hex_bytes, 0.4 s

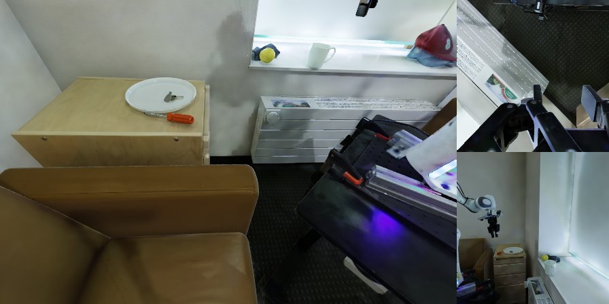R 322 53 531, 22 97 12, -67 24 -70, 45. Camera 424, 4 72 69, 100 -6 0

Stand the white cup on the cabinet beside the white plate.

55F3A2A147DB64F9F4789
